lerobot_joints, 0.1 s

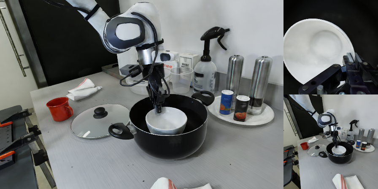R joints -5 43 -19 -103 -1 144 -2, 587 -282 77, -8 -19 -98, 29 93 -20, 6. Camera 257 -673 390, 51 74 -43, 79 -60 -10
{"j1.pos": -5.4, "j2.pos": 42.7, "j3.pos": -19.1, "j4.pos": -102.8, "j5.pos": -0.5, "j6.pos": 143.9, "j7.pos": -2.0, "grip.pos": 7}

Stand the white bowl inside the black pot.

{"j1.pos": -5.6, "j2.pos": 44.4, "j3.pos": -19.0, "j4.pos": -101.8, "j5.pos": -0.1, "j6.pos": 145.8, "j7.pos": -1.2, "grip.pos": 0}
